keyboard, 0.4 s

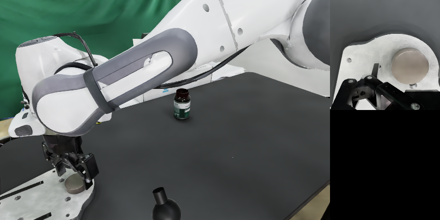R -226 433 406, 0 100 1, 89 0 -45, 84. Camera 471, 0 49 87, 100 0 0

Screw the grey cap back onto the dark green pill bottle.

> r28 x1
